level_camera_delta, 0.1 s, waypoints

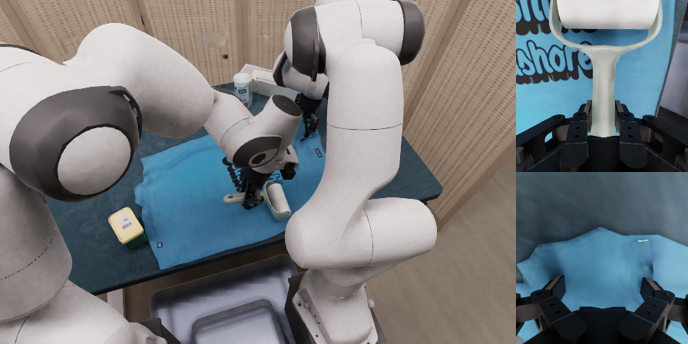R 149 850 836, -17 98 -6, 29 0 -96, 85. L -39 769 491, -30 95 -7, 27 2 -96, 24. Camera 861, 0 80 60, 100 0 0

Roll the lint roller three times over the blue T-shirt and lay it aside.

R500516501500500500500 L566519514496496501477
